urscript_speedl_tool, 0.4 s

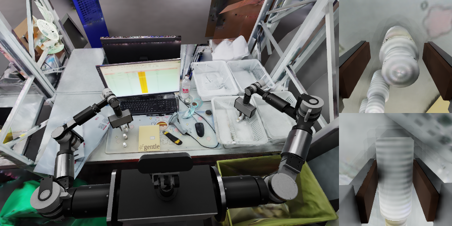R 544 1148 734, 18 98 -1, 60 -12 -79, 26. L -314 1119 621, 0 100 0, 90 0 43, 45. Camera 1172, 0 83 56, 100 0 0

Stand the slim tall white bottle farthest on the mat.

speedl(in_tool([-0.088, -0.022, -0.200, 0.05, -0.16, 0.05]), a=5) # right
rq_move(253) # right
speedl(in_tool([-0.021, 0.025, -0.181, -0.07, 0.01, 0.00]), a=5) # left
rq_move(101) # left
